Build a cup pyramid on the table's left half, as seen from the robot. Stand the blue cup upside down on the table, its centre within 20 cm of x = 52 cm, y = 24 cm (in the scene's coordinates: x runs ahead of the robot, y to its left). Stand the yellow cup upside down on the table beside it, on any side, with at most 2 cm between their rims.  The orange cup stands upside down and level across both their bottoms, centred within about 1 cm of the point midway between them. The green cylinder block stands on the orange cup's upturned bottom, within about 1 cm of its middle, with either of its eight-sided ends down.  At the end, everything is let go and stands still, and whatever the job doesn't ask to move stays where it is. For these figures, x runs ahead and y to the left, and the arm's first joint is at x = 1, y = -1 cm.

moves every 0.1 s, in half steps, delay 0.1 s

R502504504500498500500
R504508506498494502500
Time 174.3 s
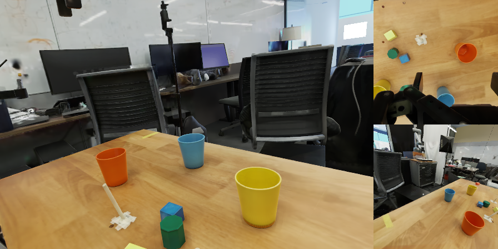C516 R455479354492600504443492582088e366405277

R515528522494480506500
R527548535490466510500
R542570553484450512500
R554584566478440515500
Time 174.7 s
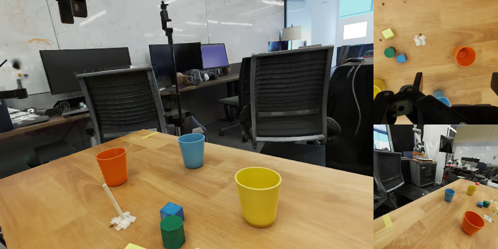C516 R455484357488599500434492574088e372405282

R564592572474434515500
R566594576472432515500
R566592574470432513500
R566588574470432511500
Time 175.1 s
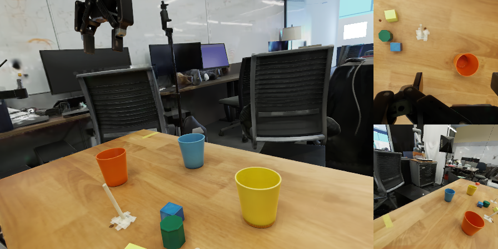C516 R463499368485598484413495550088e388407297

R566584572468430509500
R564584572468430507500
R564584574468432505500
R566584574468432503500
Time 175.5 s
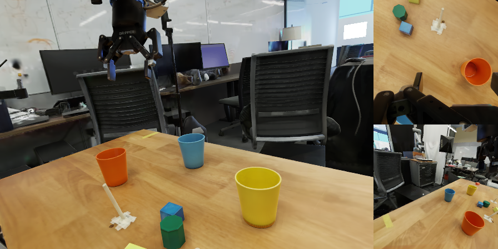C516 R471514378491594466402497517088e401415314

R566584574468432501500
R566584574470432499500
R566584574470432495500
R566584574470432493500
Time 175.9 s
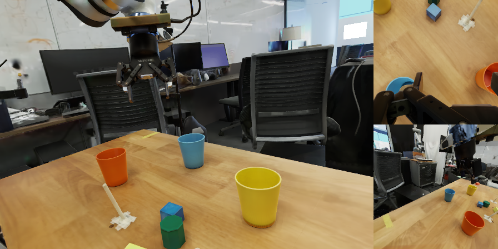C516 R479528388507587452402499483088e408427328

R566584578472432489500
R568588582476432489500
R564582578480436487500
R562574570482442487500
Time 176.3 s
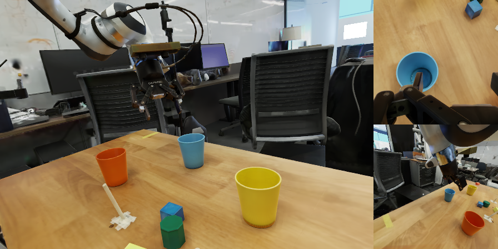C516 R486541399530579446413499451088e410438339

R550550553488458490500
R539528537492470494500
R531508523496482496500
R524496513498490496500
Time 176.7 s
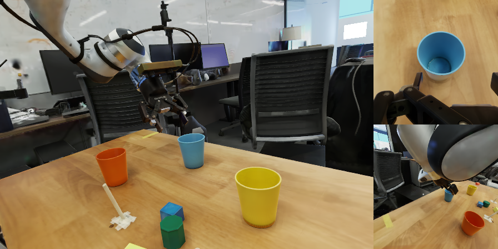C516 R490549404541575448422499437088e411445344

R520492509500494498500
R516494508
R514496508
R512498506
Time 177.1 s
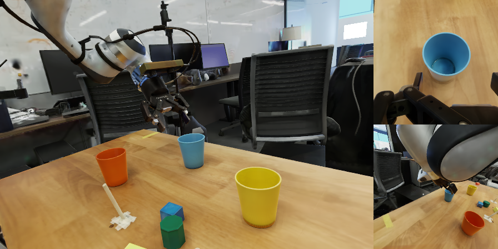C516 R491548405542575449423499436088e411445344

R510498506
R506500504
R504500502
hold
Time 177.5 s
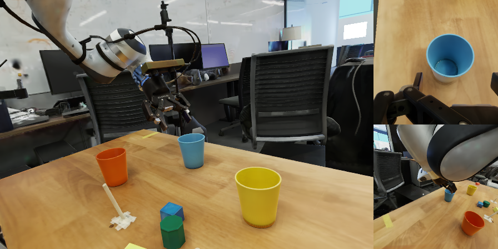C516 R492548406543574449424499435088e411446345

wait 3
R502504498
R506510496
R514520490
R520530485
R525540477
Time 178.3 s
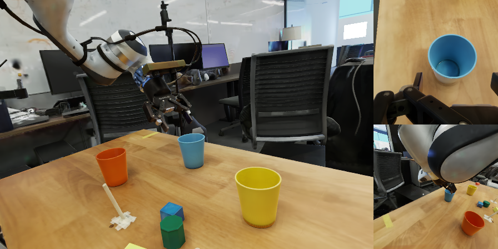C516 R494550405544574449425500434088e412447345

R527548471
R529550465
R527552461
R523548463
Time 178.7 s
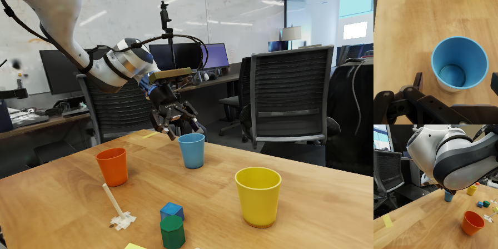C516 R499557401544574449425499434088e414449345

R517544465
R511532472
R505524476
R500514484
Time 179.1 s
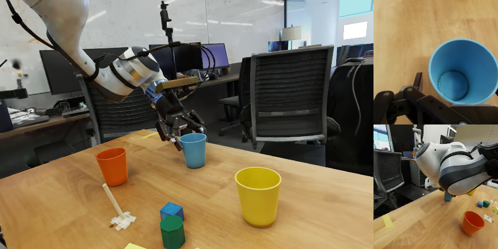C516 R502563398544574449425499434088e416451345

R496508488
R494504490
R494502490
R494502490
R494502490
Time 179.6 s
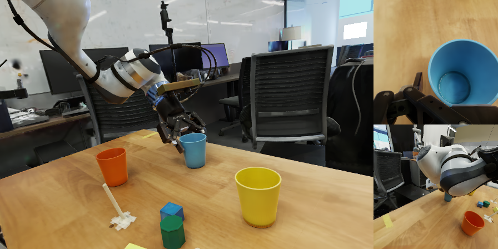C516 R502564397544574449425499434088e417452345

R494498492
R494496494
R494494498
R494492500
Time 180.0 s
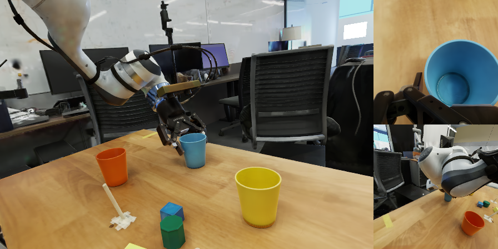C516 R502564396544574449425499434088e417451344

R496494500
hold
hold
hold
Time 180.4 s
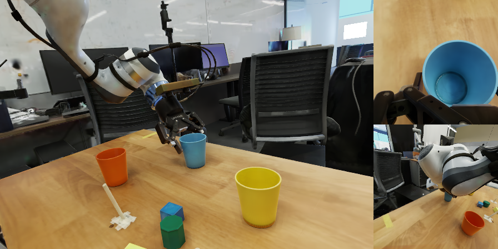C516 R502563396543575449424500435088e417450344

hold
hold
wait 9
R502502502500500500460
R502502502500500500460
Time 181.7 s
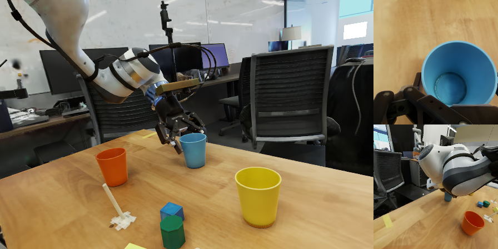C516 R502563396543574449424500435086e417450344

R502500502500500500460
R502500502500500500460
R502490502500500500460
R502482502500500500460
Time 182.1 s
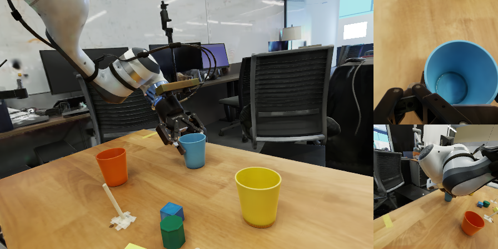C516 R502563396543574449424500435075e417450344

R500462504502500502490
R498446502504498504490
R492442506514496516490
R486446508525494527490
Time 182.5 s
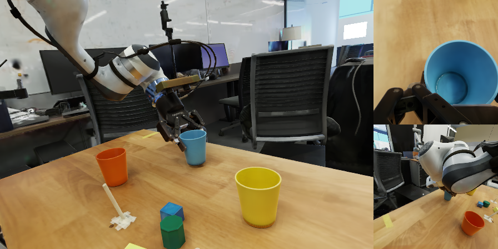C516 R503560397544575451425501434075e417449342

R478466511539492541490
R472484509547490551490
R468496509552490555490
R464500511552488555490
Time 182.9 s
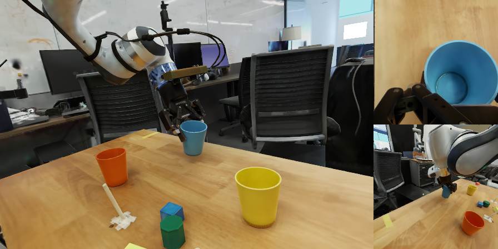C516 R502556402528592471426501432075e421442333

R462502515552488555490
R461504519554488554490
R461504523554486556490
R465504525554486556490
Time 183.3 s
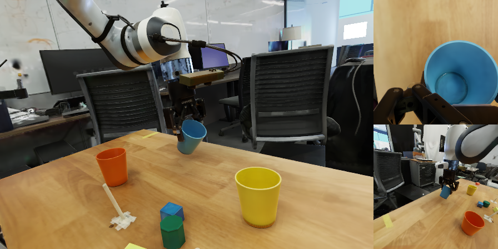C516 R499557404505600494429500430075e428440324

R469506531554486554490
R471510535554488556490
R473512541554488556490
R473512543554486558490
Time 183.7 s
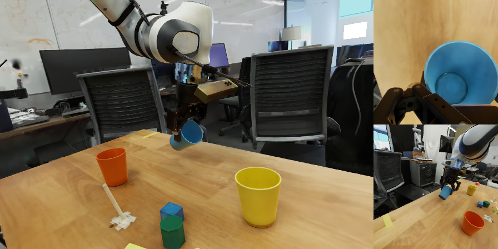C516 R495558407475594522432499427075e438444313

R479518543548488553490
R483524541543488547490
R487536534531490535490
R489546530523492523490
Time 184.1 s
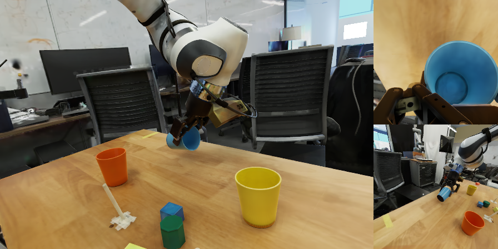C516 R493561410455581537435499424075e446455308

R489544524516494516490
R487538520512494510490
R488522516508494508490
R490510514506494506490
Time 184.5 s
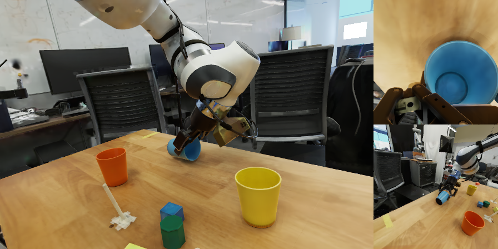C516 R493568411451577541435499424075e449463308

R490504512506494504490
R488504510506494504490
R488502508504494502490
R490502508502494500490
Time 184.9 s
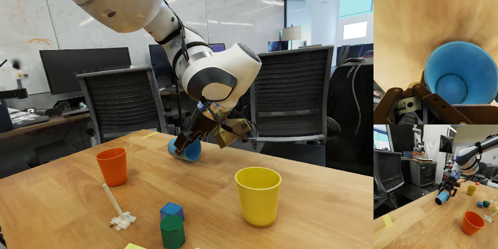C516 R493568412451577541435499424075e449464309

R496494506492494490514
R502488504483496480514
R506486500473496467514
R506484496463498455507
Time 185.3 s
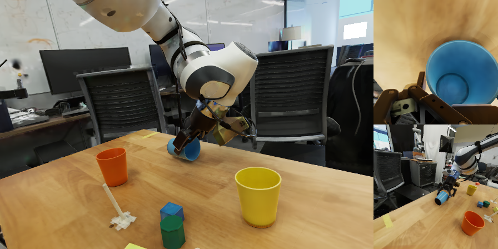C516 R493568414454581538437501423089e447462312

R498486492457498449500
R492488486452500447500
R491492480452502447500
R493492476454502447500
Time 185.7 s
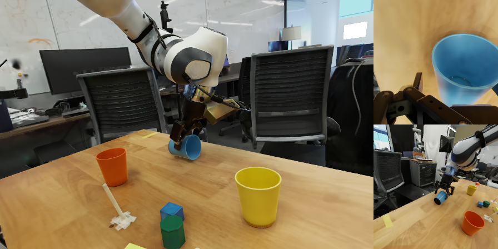C516 R493567416475595520438500422089e439454320

R495494474456502447500
R495494474458502447500
R497494476458502447500
R497494478460504447500
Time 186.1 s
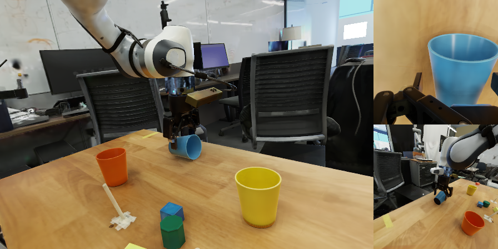C516 R492568416500600498438498421089e430449330

R497494480460504447500
R499496480460502447500
R499496478461502449500
R501496478461504449500
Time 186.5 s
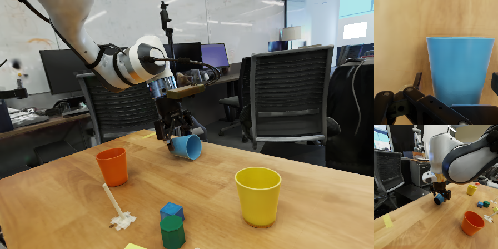C516 R491569416523596482438500421089e421448339

R505500478461504449500
R511502482461504449500
R516502488463504451500
R518502491467504455500
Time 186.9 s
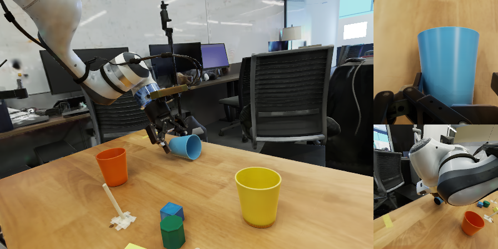C516 R490569413546580462438499421089e411452348

R518500495475504465500
R518498497483502474500
R518494499492502484500
R518490497496502488500
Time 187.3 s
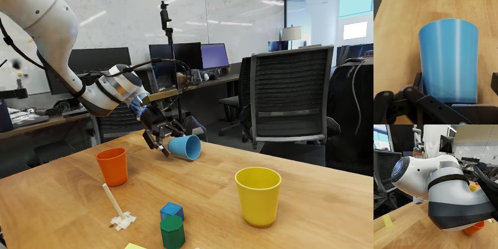C516 R490571413556570455438498421089e407458353

R516488496496504492500
R512488496496504492500
R506492498498502494500
hold
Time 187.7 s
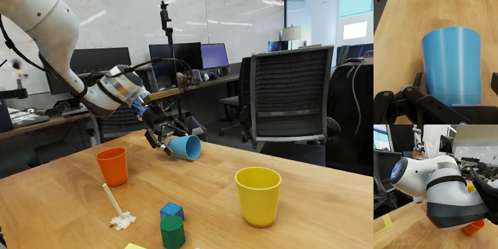C516 R492569412557568453437499422089e407459354

hold
hold
hold
hold
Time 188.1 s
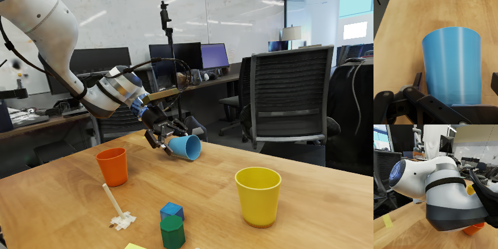C516 R492569412558567453437500422089e406459354

hold
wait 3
R500500500500500502460
R500500500500500502460
R500500500500500502460
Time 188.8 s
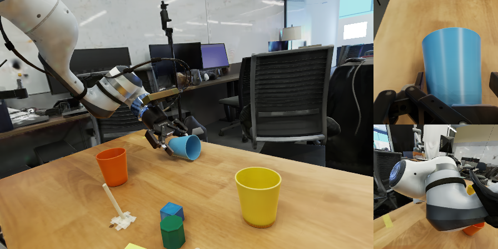C516 R492569412558567453437500422076e406459354

R500498500500500502460
R500490500500500502460
R500480500500500502460
R496462500502500504460
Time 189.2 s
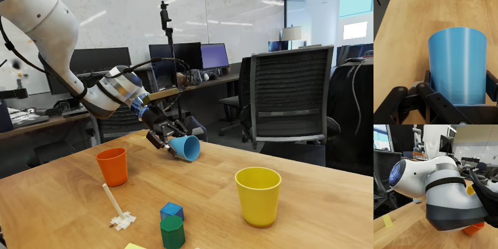C516 R492569412558567453437500422068e406459354

R492444500504500506490
R474438505513498520490
R454442507521496533490
R430460510531494549490
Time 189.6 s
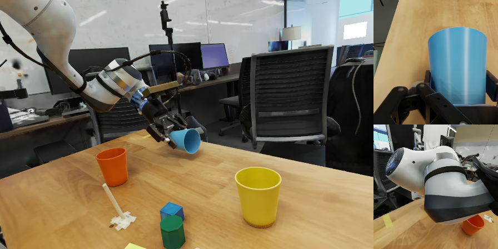C516 R492562415556570456437501422068e407454351

R416474514540490557490
R408484517544490563490
R406488515546488563490
R404490517546488563490
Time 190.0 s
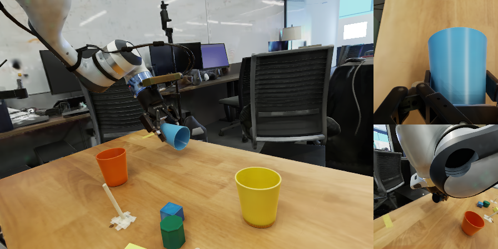C516 R482560419534590473439499421068e411444343

R405488519546488563490
R405486521546488563490
R407484523546490561490
R411484525546490561490
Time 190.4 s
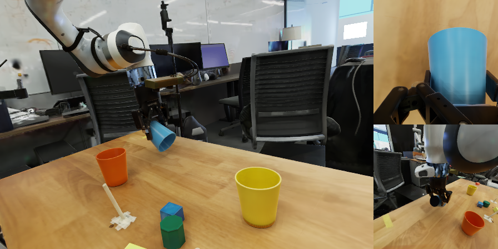C516 R469559424503600494443497418068e417438333

R413484525546490559490
R417484526546490559490
R419486530546492559490
R421490534546492561490
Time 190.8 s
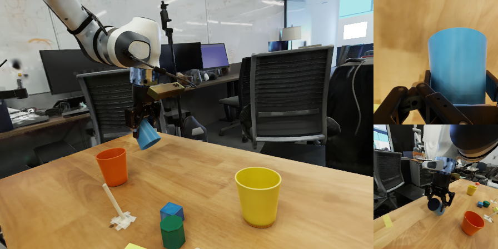C516 R458557427476596512446497416068e424437326

R421492536546492561490
R423492534542492561490
R427490534540494559490
R445498532531494547490
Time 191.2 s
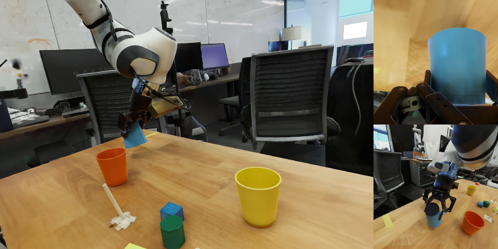C516 R446556430448581528450498414068e433442320

R463506529527496535490
R481522525519498521490
R491534520512500514490
R496534516510500508490
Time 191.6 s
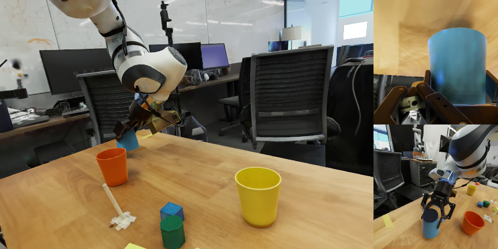C516 R440559432436569534452498413068e439450318

R500532514508500506490
R502522514508500504490
R504516512506500502490
R504508512
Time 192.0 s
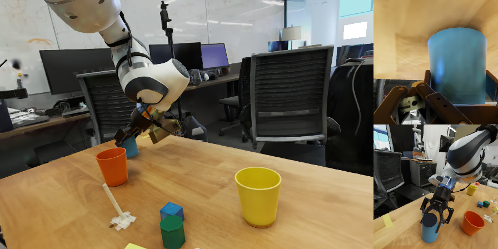C516 R439564433433566535452498412068e441455318

R504504510
R504504508
R504504508
R502504508
R502504508
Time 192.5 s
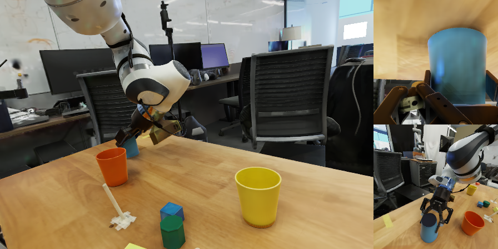C516 R439564433433566535452498412068e441456319

R502504506
R502502504
R502502502
hold
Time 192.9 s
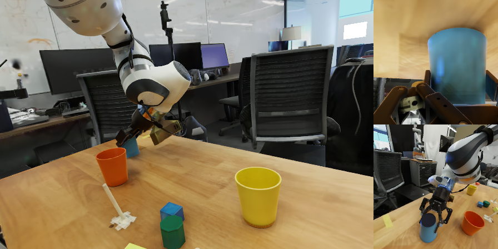C516 R440564434433565536452499412068e441456319

hold
hold
hold
R502502498500500498521
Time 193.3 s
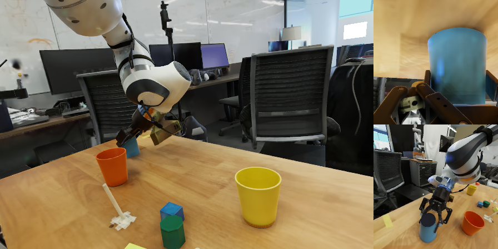C516 R440564434433565536452500412068e441456319

R502502498500500498521
R502502498500500498521
R500500500500502498513
R500496502
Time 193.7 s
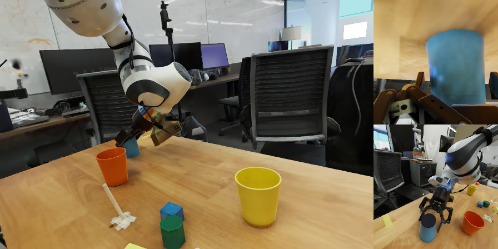C516 R440565434433565536452500412087e441456319

R498496500
R496496500
R496494498
R496494498
R496494498
R496494498
